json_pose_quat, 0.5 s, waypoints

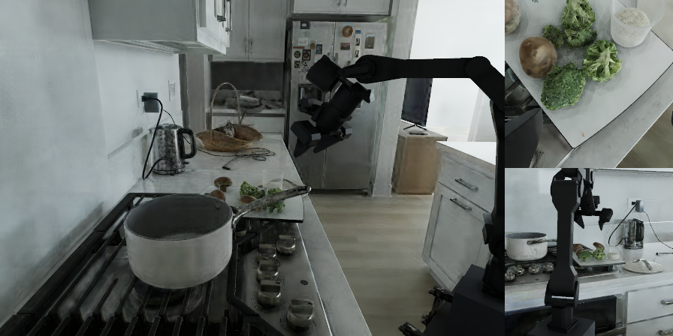R 435 88 216, 55 3 -83, -1 -100 -4, 79. Camera -22 747 420, 67 -68 -30, -71 -71 2
{"arm": {"position": [0.435, 0.088, 0.216], "rotation": [0.019, -0.957, 0.008, -0.290], "gripper": 0.079}}

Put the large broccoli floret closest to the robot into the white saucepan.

{"arm": {"position": [0.468, 0.146, 0.135], "rotation": [0.001, -0.975, 0.014, -0.222], "gripper": 0.080}}
